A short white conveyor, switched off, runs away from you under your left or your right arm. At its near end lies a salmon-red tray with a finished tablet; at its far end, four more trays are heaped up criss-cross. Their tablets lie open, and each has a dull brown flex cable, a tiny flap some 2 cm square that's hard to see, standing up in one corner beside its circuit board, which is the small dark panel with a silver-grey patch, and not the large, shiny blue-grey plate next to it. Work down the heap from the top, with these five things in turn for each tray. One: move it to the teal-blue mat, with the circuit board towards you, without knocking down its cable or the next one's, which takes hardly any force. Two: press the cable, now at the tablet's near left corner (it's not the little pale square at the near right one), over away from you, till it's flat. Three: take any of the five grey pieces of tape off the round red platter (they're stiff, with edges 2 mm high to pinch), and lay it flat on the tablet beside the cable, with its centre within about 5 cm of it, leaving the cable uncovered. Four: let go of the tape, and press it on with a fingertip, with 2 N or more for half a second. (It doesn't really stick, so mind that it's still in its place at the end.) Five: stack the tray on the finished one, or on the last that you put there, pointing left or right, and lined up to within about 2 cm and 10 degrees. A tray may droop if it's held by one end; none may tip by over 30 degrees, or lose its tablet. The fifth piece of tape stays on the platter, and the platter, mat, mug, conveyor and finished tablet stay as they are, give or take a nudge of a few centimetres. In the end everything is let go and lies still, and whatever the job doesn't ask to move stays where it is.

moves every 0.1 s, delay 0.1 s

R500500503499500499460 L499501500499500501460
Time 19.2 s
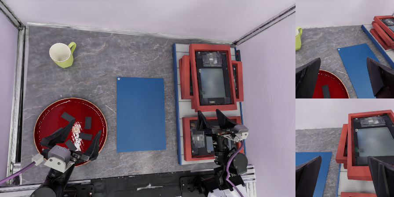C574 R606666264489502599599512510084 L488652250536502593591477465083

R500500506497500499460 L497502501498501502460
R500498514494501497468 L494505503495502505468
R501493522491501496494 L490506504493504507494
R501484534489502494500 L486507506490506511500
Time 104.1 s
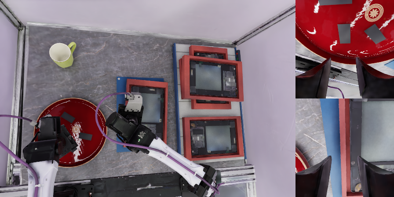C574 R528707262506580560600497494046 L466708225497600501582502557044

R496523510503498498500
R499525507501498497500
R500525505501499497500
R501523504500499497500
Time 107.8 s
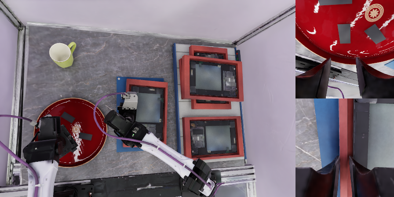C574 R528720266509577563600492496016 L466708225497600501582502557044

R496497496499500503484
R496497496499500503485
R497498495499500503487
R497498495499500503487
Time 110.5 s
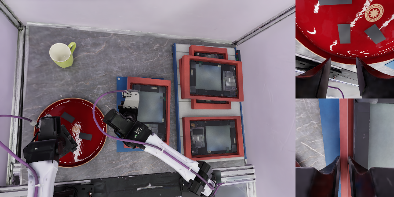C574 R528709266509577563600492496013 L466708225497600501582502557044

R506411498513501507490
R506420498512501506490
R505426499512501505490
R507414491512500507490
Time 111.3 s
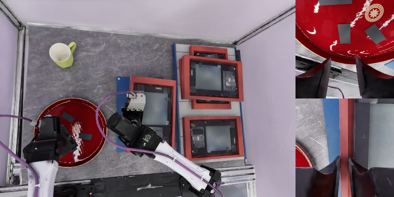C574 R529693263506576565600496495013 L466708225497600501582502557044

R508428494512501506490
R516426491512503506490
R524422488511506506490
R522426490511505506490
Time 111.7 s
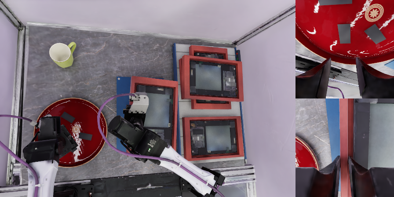C574 R529687261505576565600498494013 L466708225497600501582502557044

R518430494512504506490
R529439496512507505490
R539446497512511503490
R551451499511516503490
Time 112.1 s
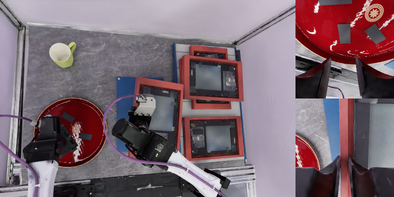C574 R532680259506576565599501490013 L466708225497600501582502557044

R561456501510518501490
R566460504510520501490
R567464505510521500490
R565466504510521500490
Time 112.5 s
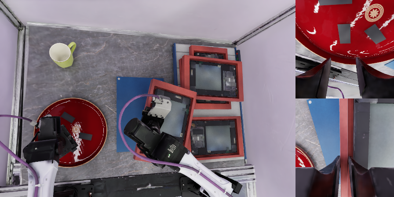C574 R544678258515576563597502475013 L466708225497600501582502557044

R562467502510520499490
R562468501510520499490
R563468500509520498490
R564469499509519498490
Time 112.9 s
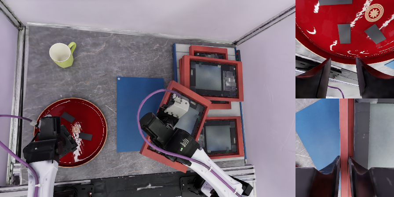C574 R558679260526576559590503457013 L466708225497600501582502557044

R564469499509519497490
R564470498508519497490
R563470497508519496490
R563472496507518496490
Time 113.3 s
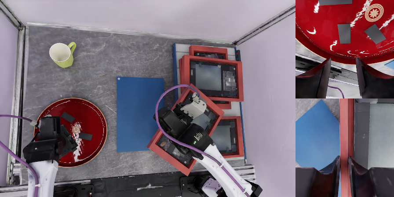C574 R573678261536577553580504440013 L466708225497600501582502557044

R563474495507518495490
R563474494506518495490
R562473493506518495490
R562474492506517494490
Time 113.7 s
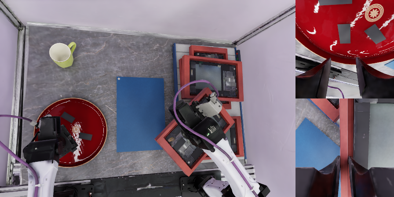C574 R587679262546577545566504425013 L466708225497600501582502557044

R562475491505517494490
R561475490505517493490
R560474490504517493490
R559476489504517493490
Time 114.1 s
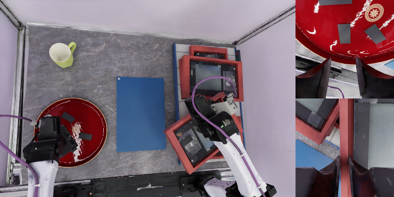C574 R601679264553577535551504414013 L466708225497600501582502557044

R559476487503516493490
R558480485502516493490
R556482483501515493490
R554487479500514493490
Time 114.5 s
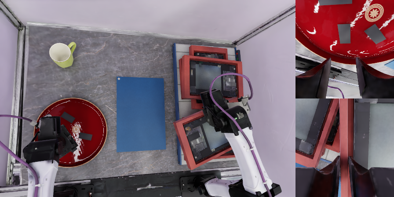C574 R616680264559577524533504406013 L466708225497600501582502557044

R551489477499514493490
R550492476499513493490
R548491479500513494490
R545494480501512494490
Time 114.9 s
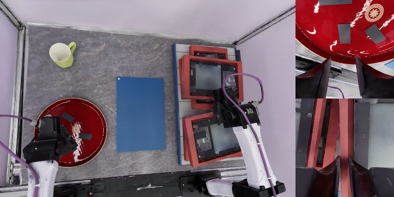C574 R629684261562577510517499401013 L466708225497600501582502557044

R542494482501511494490
R532499485501508494490
R525501488502505494490
R516507491502502494490
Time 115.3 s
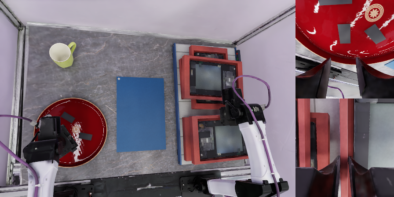C574 R640690258563577500504497400013 L466708225497600501582502557044

R511510494502500494490
R509508496503499494490
R508507498503499494490
R508499498503499494490
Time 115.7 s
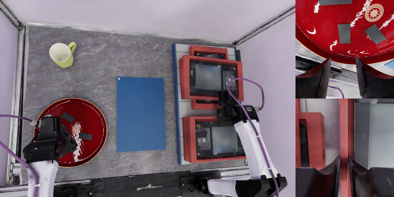C574 R641699257563577498502496400013 L466708225497600501582502557044

R507497498502499495490
R506497498501499496490
R506499496499499496490
R505500495498500497490
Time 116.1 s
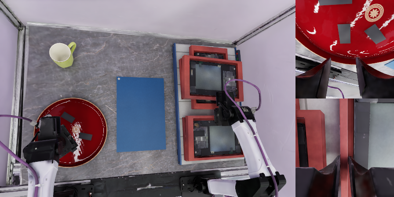C574 R641703258563578500502499400013 L466708225497600501582502557044

R504501496498500497490
R503502496498500498490
R502501495498500499490
R502499495
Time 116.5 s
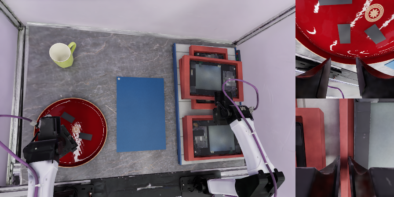C574 R641705258563578499501498400013 L466708225497600501582502557044

R501501495
R500503496498501500490
R500502496
R500502496
R500502496
R500502496
R500502496
R500502496
R500502496
R500502496
R502496495498500498490
R503490494498500497490
R503491494498500497514
R503491494498500497508
R503491494498500497507
R503491495499500497500
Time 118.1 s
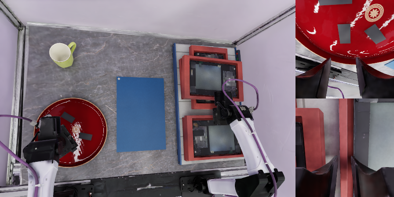C574 R641705258563578499501497400022 L466708225497600501582502557044

R503491495
R503491496
R503491496
R503488496
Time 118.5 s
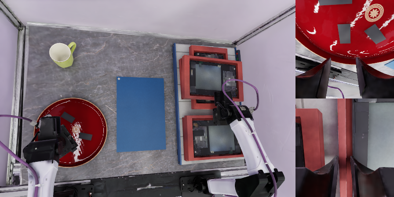C574 R641705257564577498501497400020 L466708225497600501582502557044

R503486497
R503478498
R502470498
R501462499500497500500
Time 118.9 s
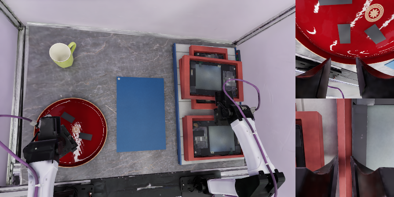C574 R642702257564577497500496400020 L466708225497600501582502557044

R500459499501494500500
R498462502501489501520
R496465504502485501520
R495472507502479502514
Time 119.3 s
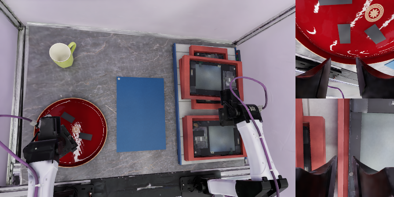C574 R642693257565576498505494400032 L466708225497600501582502557044

R493479510502475502500
R491484514502471503500
R489490516502469504500
R487495517501468505500
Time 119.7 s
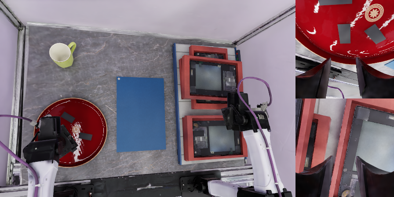C574 R642686256564576510524492403040 L466708225497600501582502557044

R486496519502467506500
R486494521503467506500
R486493522503467506500
R486492523504467506500
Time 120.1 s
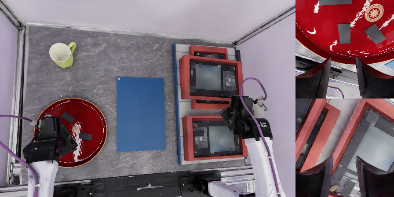C574 R640685258557579523550489414040 L466708225497600501582502557044

R487492522504467506500
R487492521504466506500
R486491522505466506500
R485490523506465506500
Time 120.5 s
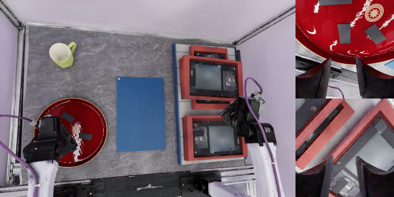C574 R638683260546582534572488431040 L466708225497600501582502557044

R484490523506465506500
R484489523506465506500
R484488523506465506500
R484486524507465506500
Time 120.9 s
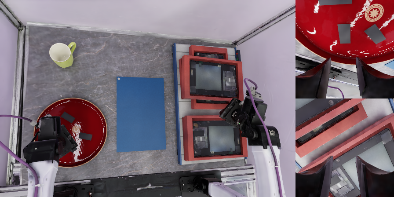C574 R636683262532585542588490454040 L466708225497600501582502557044

R484482525509464506500
R483479528510464506500
R483478530511464505500
R483480530511464503500
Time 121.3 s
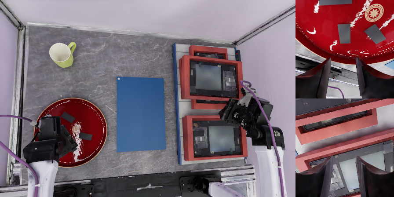C574 R634682263516587546598493480040 L466708225497600501582502557044

R483485528510464502500
R484490526509464501500
R484490526510464500500
R485489526511464499500
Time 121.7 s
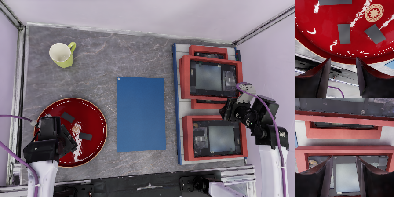C574 R632680266502587550599493508040 L466708225497600501582502557044

R484487527512464499500
R485487528512464499500
R485487527512464499500
R484488526512464499500
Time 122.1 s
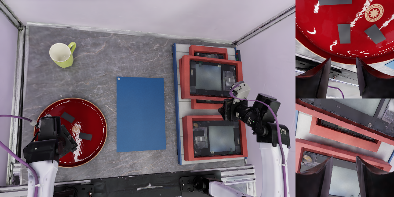C574 R630679269490586550593490535040 L466708225497600501582502557044

R484488525512464499500
R483488525512464499500
R483488525512464500500
R483488524511464500500
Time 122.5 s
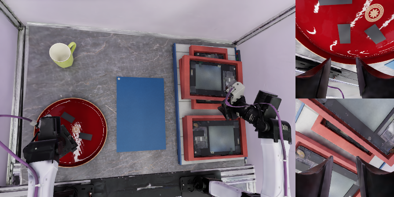C574 R628678272480586548579485560040 L466708225497600501582502557044

R483488523511464500500
R483488522511464500500
R482489520511464501500
R482490520511464501500
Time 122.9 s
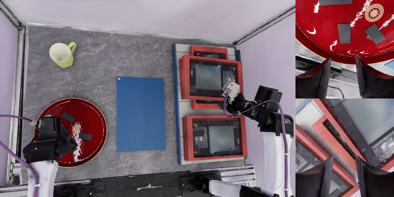C574 R626677276470586542557481580040 L466708225497600501582502557044

R482490519511465501500
R484492517510473503500
R483492516509473503500
R483491516509473503500
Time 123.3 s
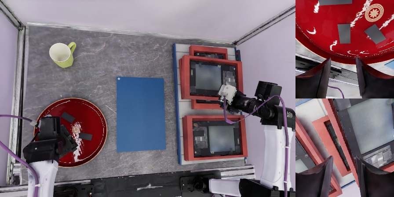C574 R625676278464586535534477591040 L466708225497600501582502557044

R483490518509473504500
R483492516509474504500
R483494512508479505500
R483494511507483506500
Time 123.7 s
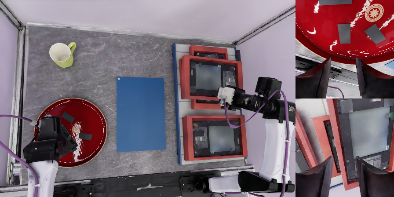C574 R624675280460587529514475596040 L466708225497600501582502557044

R484493511507488507500
R485493513507491508500
R486494512507494508500
R487494513507495508500
